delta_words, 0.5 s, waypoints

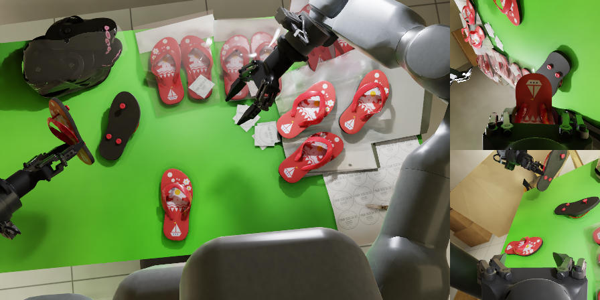R 20 1165 282, -64 49 -60, -31 54 78, 81. L -334 1204 213, 63 44 64, -65 75 12, 60. Camera 1339, 0 99 16, 100 0 0

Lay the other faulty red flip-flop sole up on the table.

R left 77 up 1 near 6 tipnear 14 cw 9 tipleft 3 open 1 L right 55 up 23 away 20 tipaway 14 tipright 16 close 16
